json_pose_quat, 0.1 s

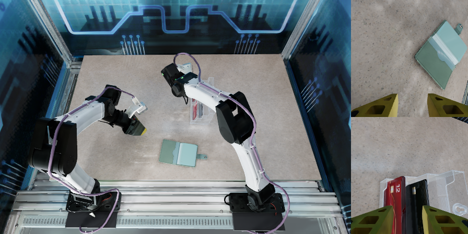R 490 -83 101, 65 -37 -67, -8 -90 43, 26. L 271 134 92, 0 -69 -73, -75 -48 46, 29. Camera -169 -12 933, 51 1 -86, 1 -100 -1
{"right": {"position": [0.490, -0.083, 0.101], "rotation": [0.218, 0.912, 0.041, 0.344], "gripper": 0.026}, "left": {"position": [0.271, 0.134, 0.092], "rotation": [0.337, 0.848, -0.381, 0.151], "gripper": 0.029}}

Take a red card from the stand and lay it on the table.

{"right": {"position": [0.484, -0.089, 0.080], "rotation": [0.255, 0.910, 0.065, 0.320]}, "left": {"gripper": 0.028}}
